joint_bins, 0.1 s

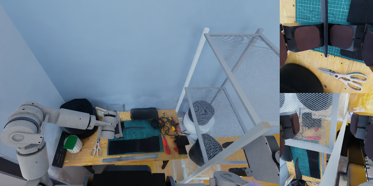R joints 125 64 78 95 -28 100 79, 172 -503 416, 27 1 -96, -96 -1 -27, 101. L joints -65 99 -159 109 43 55 -14, 466 100 133, 28 -2 -96, -95 -16 -27, 4. Camera -45 -36 1195, 64 -1 -77, -1 -100 1

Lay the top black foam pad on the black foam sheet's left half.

128 128 128 128 128 128 128 255 128 128 128 129 126 127 128 9
